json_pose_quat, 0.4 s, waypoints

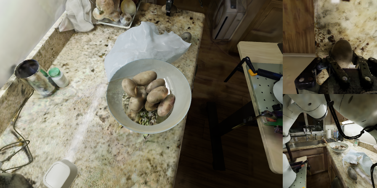R 523 -464 19, -1 1 -100, 22 98 0, 50. Camera 615 361 585, 4 -46 -89, -100 -7 -1
{"arm": {"position": [0.523, -0.464, 0.019], "rotation": [0.007, -0.108, -0.994, -0.002], "gripper": 0.050}}

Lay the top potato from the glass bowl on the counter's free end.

{"arm": {"position": [0.524, -0.465, 0.019], "rotation": [0.003, -0.104, -0.995, 0.003], "gripper": 0.068}}
